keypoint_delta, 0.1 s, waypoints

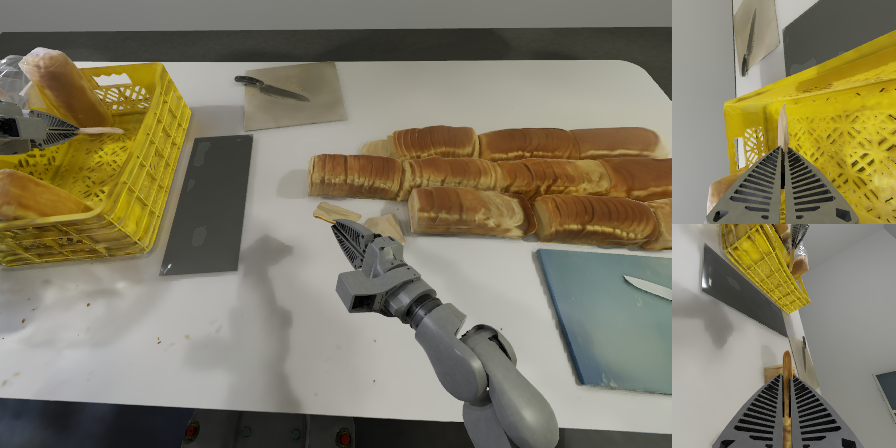R -9 524 312, -50 33 80, 18 -86 47, 7. L -647 475 560, 5 68 73, -4 73 -68, 1. Camera 715, -2 86 52, 100 3 0

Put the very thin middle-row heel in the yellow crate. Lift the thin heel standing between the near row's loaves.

R480494507494501496488508491 L497599512504491508502497501
